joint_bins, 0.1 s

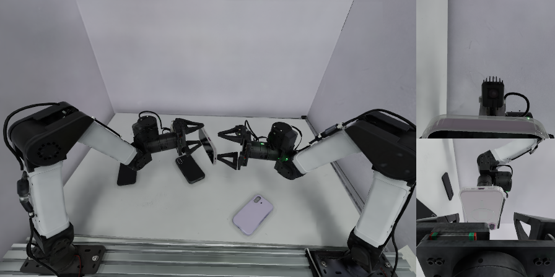R joints 38 104 43 62 -45 90, 280 -32 211, 12 99 0, 0 0 100, 99. L joints -36 109 48 60 33 -90, 348 40 204, 36 -93 -2, 1 -1 100, 75. Camera -198 11 652, 76 0 -65, 1 -100 2

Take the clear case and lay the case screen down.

130 129 129 128 130 128 254 128 128 128 128 128 128 128
